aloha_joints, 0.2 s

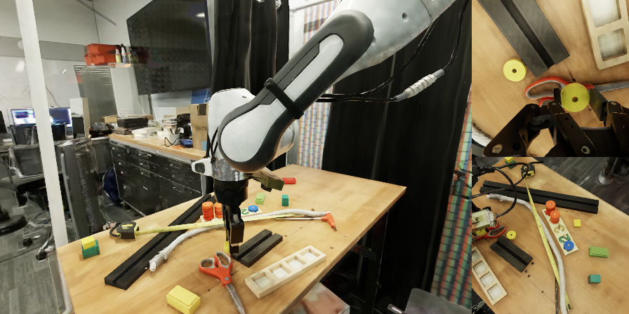R joints 19 4 -1 -131 0 137 -42, 504 156 78, 2 0 -100, -86 51 -2, 35. Camera 130 478 406, 71 -66 -24, -69 -73 -4
[0.323, 0.065, -0.023, -2.294, 0.005, 2.389, -0.740, 0.43]

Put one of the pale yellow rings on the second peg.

[0.283, 0.125, -0.049, -2.198, 0.030, 2.322, -0.859, 0.19]
